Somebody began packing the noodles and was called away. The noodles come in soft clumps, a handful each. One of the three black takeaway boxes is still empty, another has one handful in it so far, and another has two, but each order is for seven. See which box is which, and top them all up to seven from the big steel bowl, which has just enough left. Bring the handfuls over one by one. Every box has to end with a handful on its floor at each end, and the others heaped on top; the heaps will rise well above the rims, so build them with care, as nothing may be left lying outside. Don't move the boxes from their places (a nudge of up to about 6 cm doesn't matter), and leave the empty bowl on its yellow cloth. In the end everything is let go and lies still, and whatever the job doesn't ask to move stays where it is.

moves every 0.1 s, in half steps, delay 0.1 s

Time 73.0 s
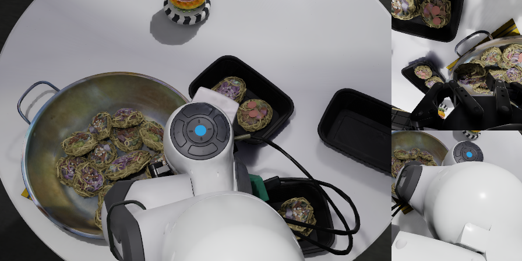C562 R500740360497595530406508466059e514608252

R555500467508502503490
R543500474506502501490
R539502474504502500490
R541500474506502503490
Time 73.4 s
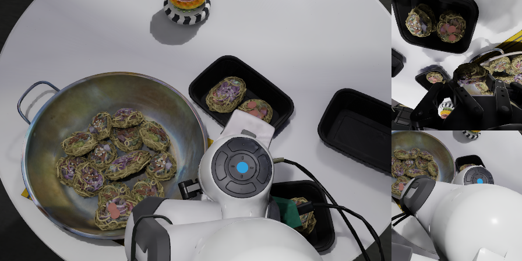C562 R512741353497593535405508469059e517606248

R559506467506502503490
R555512469506502503490
R534520479
R534528483506500503490
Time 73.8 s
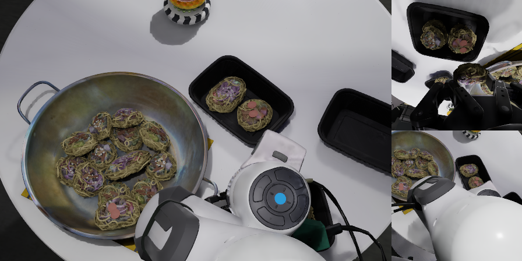C562 R523742347496592539405508471059e520605247

R527536491
R520540496
R510540501
R504534502
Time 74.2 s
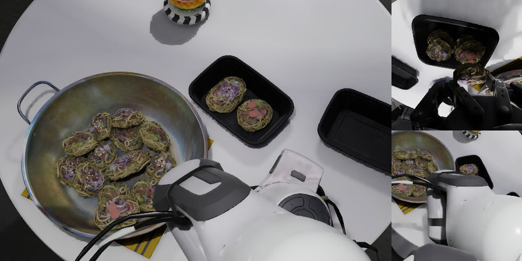C562 R528750345495591540404507472059e527608253

R500518502
R500514504
R500514504
R498520504
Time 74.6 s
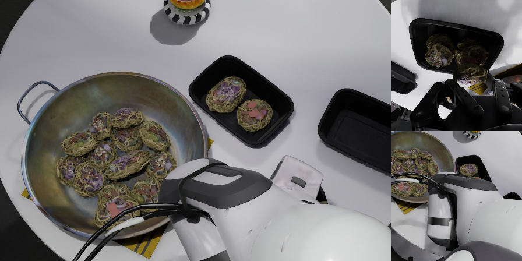C562 R529754345495591540404508472059e534612258

R500514502
R500510504
R498508504
R498514504
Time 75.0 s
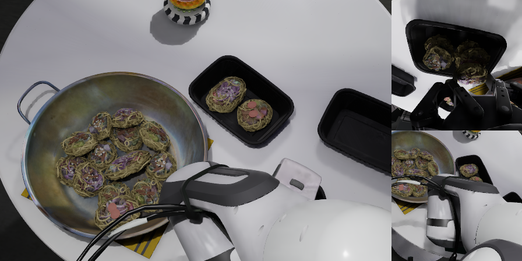C562 R529757346495591540404508472059e538614260

R500514502
R500506504
hold
R498498502
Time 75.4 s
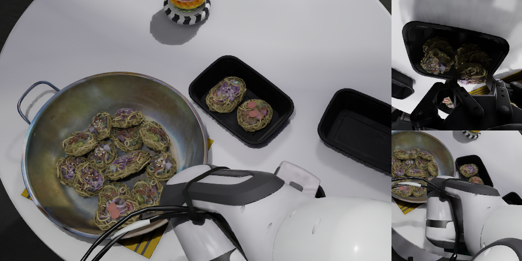C562 R529760346495591540404508472059e541617263

hold
hold
hold
R500498500500502500514
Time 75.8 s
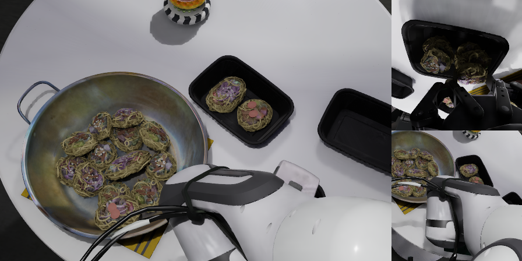C562 R529760346495591541404508471059e541617263

R500498500500502500513
R500498500500500498513
R500500498500500500506
R500482496
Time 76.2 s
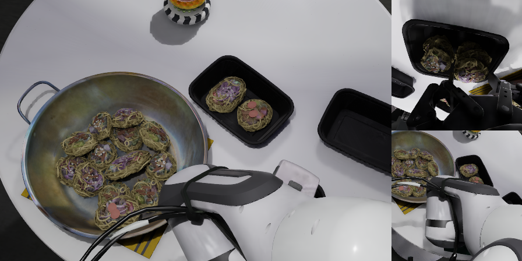C562 R529759346496591541404508472072e539616262

R500462496
R492432499
R484420500498502502500
R477440512495512506500
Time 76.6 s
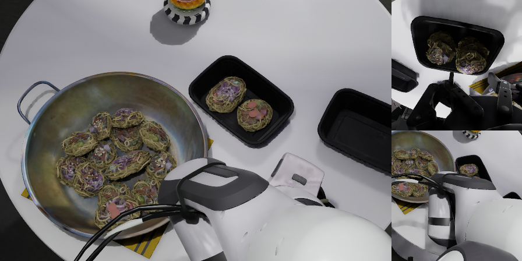C562 R528750346495591541404508472071e530610255

R481470512493516505500
R482486520489520507500
R486486517493516505500
R477482526491522509500
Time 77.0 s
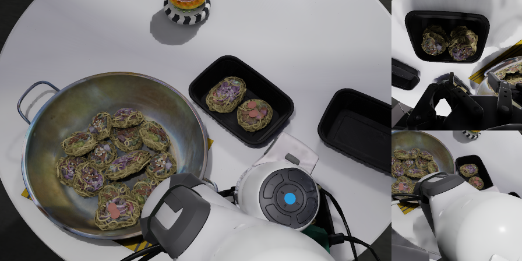C562 R524743349496593538401502483071e519606248

R471490529489530511500
R466496539487532511500
R470498537487534511500
R473500532487534511500
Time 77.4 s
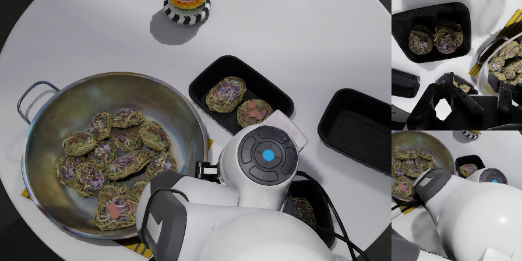C562 R518741355495594533400494502071e517606249

R473498534487534509500
R473498534487534509500
R475500532487534507500
R475498532487534507500
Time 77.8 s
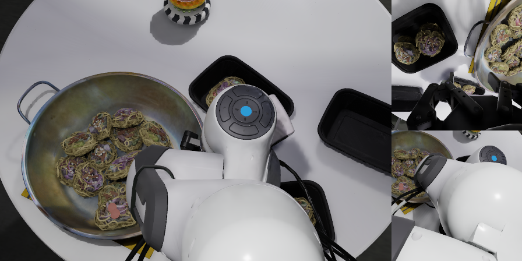C562 R512740362495597524406487532071e514609254

R475496530487534507500
R475496532487534507500
R477498532487536505500
R473498532487536505500
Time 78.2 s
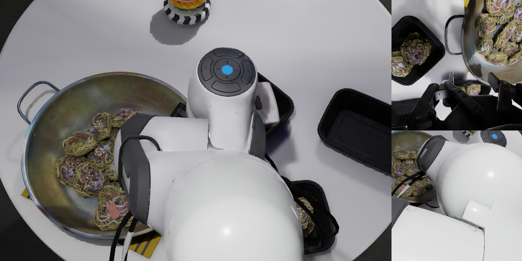C562 R506740368495598517419486557071e511611259

R471498531488534503500
R473496534488534503500
R473498534488534503500
R471498535488534503500
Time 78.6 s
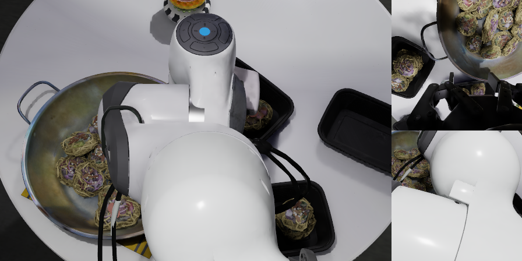C562 R500739374496599509437490577071e508616265

R471498535488534501500
R471496533490530501500
R473496530492524499500
R486498519494514499500
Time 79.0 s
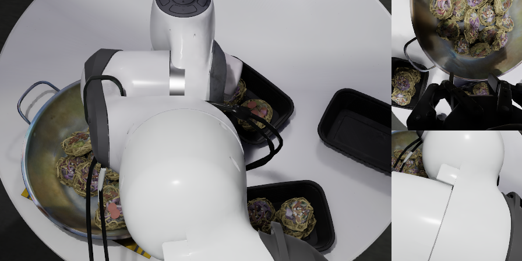C562 R494739380496600503457496590071e504621271

R489498515496510500500
R489498515496510500500
R486498517496510500500
R491500513496508500500
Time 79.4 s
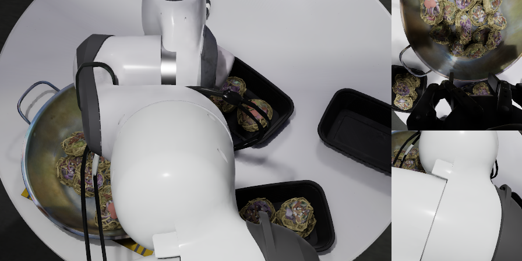C562 R491738384496600500464498593071e502624274

R493500509
R493498509498506500500
R489498511498506500500
R489500513498506500500
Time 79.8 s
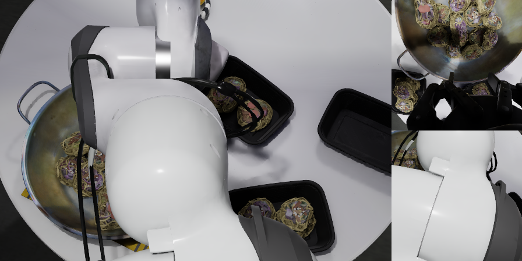C562 R490738385496600499468500595071e501626276

R495500508
hold
hold
hold
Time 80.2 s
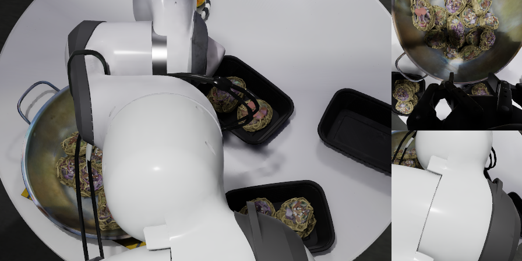C562 R489738387496600498471500596071e501628277

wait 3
R491528505496504504517
R483556510493508507517
R480572516491510509514
R483564514493512509500
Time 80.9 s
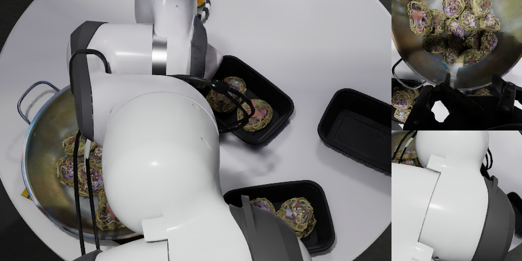C562 R487745387493600495474503597086e500632280

R483546508493510509500
R485544505493508509500
R489548505493506507500
R492546503495506506500
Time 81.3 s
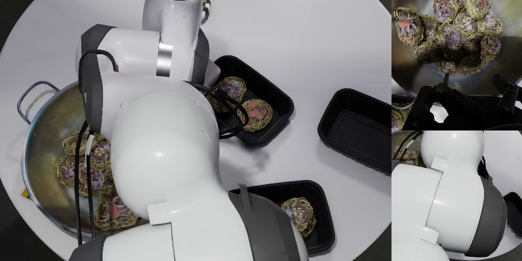C562 R484755388487599491480506598088e500639286

R492540499
R490534499
R494522501
R498520500
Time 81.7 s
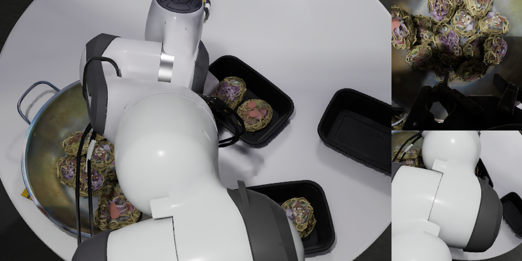C562 R482764388484598489482508598088e500644289

R498516500
R496520500
R496516502
R498512502
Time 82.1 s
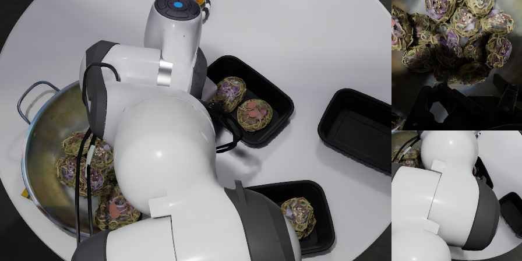C562 R482767388484598489483508598088e500646290

R498512502
R498518500
R498518502
R498510502
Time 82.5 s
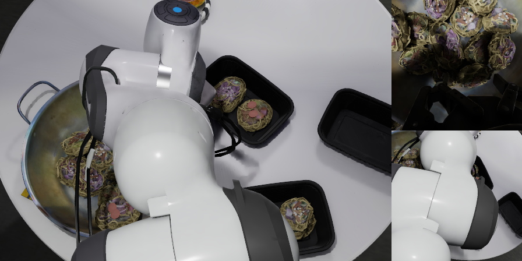C562 R481770388484598489483508598088e500647290

hold
hold
hold
R500500502502500500460
R500500502502500500460
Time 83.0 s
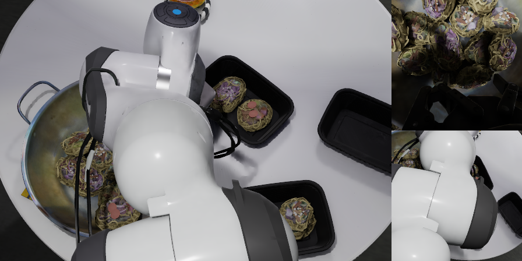C562 R481770388484598489483508598088e500648290

R500500500500500500460
R500500496498500500460
R500502496498500500460
R496510496500500500460
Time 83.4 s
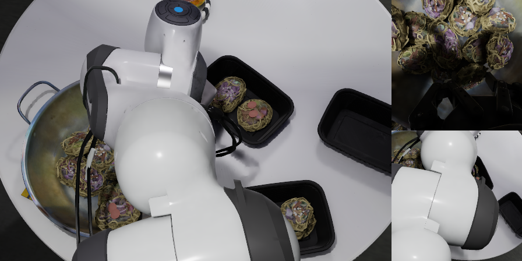C562 R482769388484598490483507598061e500647290

R496510498500498498460
R496508498500498498460
R496500500500500500460
R496494502500500500460
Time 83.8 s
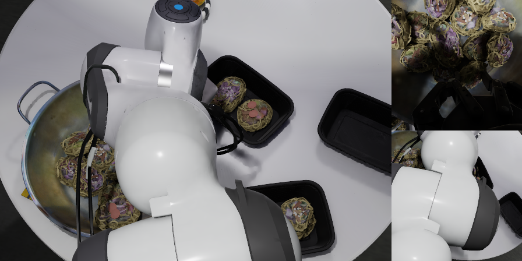C562 R482768388484598489482508598049e500646290

R498480502500500500460
R498470502500500500460
R505454494502498496466
R513436491505494494471
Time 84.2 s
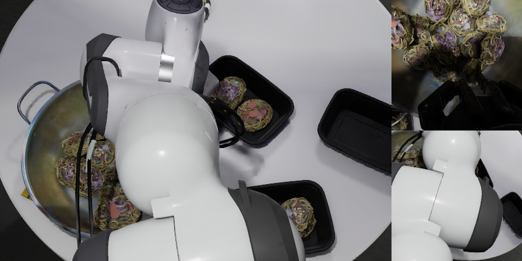C562 R482762389484598490482507598027e501643288

R532418479511488489474
R547414468515482485476
R559420453518482484477
R557424453515486485477
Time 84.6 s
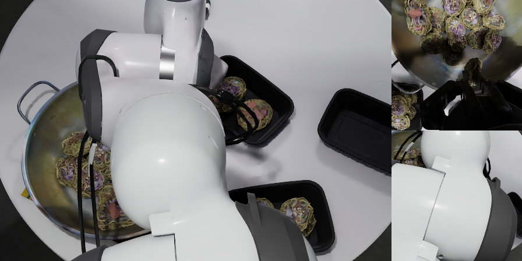C562 R489746385492600497473501596023e501630279

R535456471509492491490
R513488493
R497510508
R499506506
